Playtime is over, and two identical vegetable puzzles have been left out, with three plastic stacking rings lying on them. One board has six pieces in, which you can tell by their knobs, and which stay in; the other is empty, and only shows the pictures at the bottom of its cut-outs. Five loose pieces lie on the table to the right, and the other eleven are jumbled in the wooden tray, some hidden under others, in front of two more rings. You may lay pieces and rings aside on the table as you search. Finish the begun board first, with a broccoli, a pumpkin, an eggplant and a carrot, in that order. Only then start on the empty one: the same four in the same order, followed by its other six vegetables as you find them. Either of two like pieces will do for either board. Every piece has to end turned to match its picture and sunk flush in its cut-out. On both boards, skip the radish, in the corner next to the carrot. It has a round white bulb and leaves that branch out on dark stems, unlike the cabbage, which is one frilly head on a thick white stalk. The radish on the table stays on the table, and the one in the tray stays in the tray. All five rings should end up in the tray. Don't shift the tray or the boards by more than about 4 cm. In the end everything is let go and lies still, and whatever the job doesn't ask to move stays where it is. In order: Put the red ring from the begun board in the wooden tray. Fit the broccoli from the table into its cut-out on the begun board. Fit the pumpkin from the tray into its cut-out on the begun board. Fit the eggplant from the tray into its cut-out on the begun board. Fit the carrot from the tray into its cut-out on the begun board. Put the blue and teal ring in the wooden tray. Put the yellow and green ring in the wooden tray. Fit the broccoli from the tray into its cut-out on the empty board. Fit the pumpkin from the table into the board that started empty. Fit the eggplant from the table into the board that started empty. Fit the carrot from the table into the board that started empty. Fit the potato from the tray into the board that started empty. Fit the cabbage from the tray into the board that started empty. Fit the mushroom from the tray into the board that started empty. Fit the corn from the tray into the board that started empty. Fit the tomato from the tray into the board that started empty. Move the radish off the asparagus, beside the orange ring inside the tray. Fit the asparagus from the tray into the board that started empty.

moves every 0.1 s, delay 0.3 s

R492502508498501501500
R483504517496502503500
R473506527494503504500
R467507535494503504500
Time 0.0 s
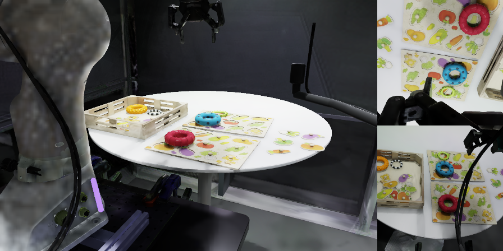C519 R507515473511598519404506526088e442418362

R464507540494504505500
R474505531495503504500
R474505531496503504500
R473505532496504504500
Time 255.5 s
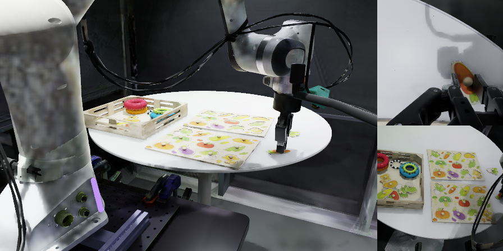C519 R569588457499600501456500410026e499447400

R499498498
R499498498
R499498498
R499498498
R499498499
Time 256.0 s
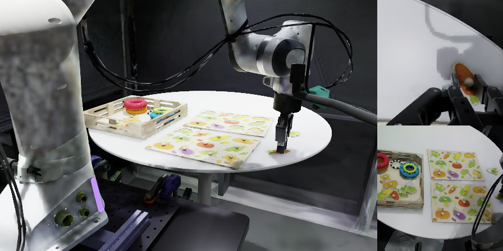C519 R569588457499600501457500410026e499447400

R499498499
R499498499
R499498499
hold
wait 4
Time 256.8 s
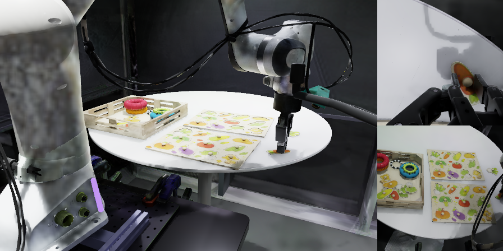C519 R569588457499600500457500410026e499447400

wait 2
R499501499500501500474
R499501499500500500474
R499501499500500500478
R499500499500500500488
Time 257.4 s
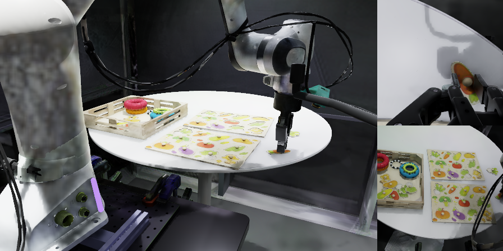C519 R569587457499600500457500410025e499447400

R499500500500500500489
R499500500500500500489
R500500500500500500489
hold
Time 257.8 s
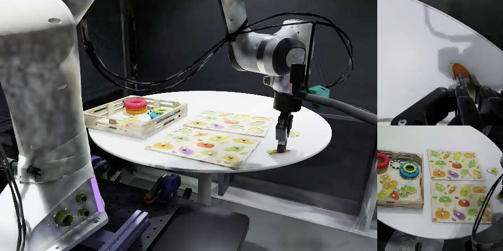C519 R569588457499600500457500410012e499447400

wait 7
R500491501500502500490
R500481501500504500490
R496480509500512500490
R492481518500519500490
R487488526501524500490
R484495531501526501490
R484499533501527501490
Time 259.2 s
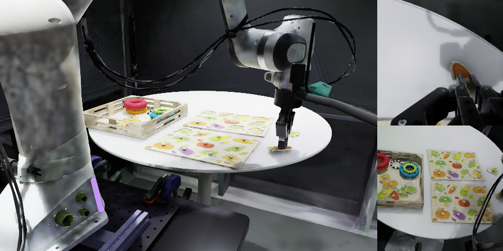C519 R570584457500600500451500413012e497445400

R486500533501528501490
R489500533501528501490
R491500534501528501490
R492500535501528501490
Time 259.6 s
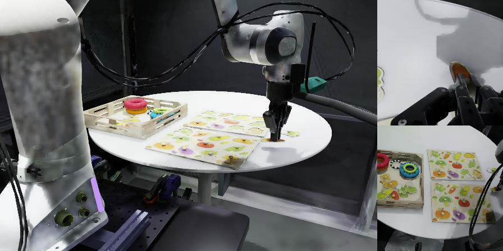C519 R564582466501600499428500430012e494444404

R493501537501529501490
R493503538501529501490
R494505539501529501490
R494506539501528502490
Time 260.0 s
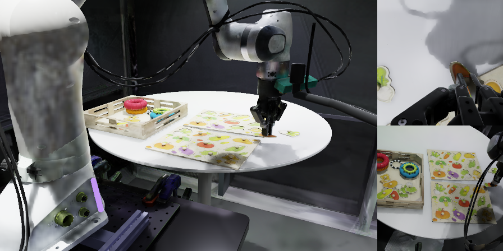C519 R561581473501600499414501449012e491444408

R494507539501528502490
R494507539501528502490
R495507539501528501490
R494507539501528501490
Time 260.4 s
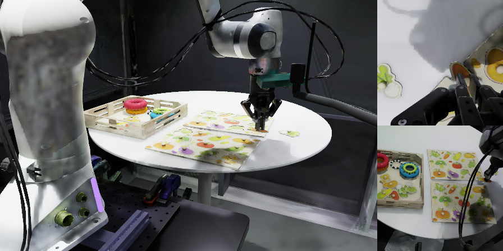C519 R557580481501600499403501476012e488445413

R494507540501528501490
R493507540501528501490
R493507540501528501490
R493508540501528501490
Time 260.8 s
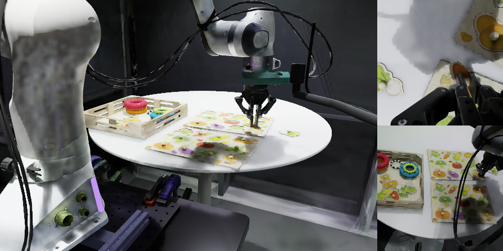C519 R553580490501600500400501503012e485447418

R493508540501528502490
R493508540501528502490
R493508540501528502490
R493508540500527501490
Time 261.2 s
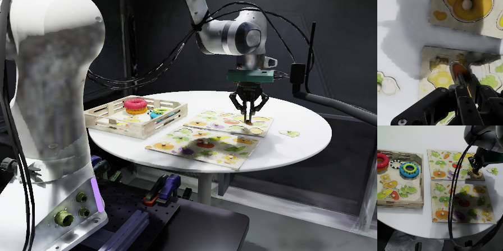C519 R550579499502600500405502531012e482450423

R492508540500527501490
R491509541500527501490
R491509541501528501490
R491509541501528501490
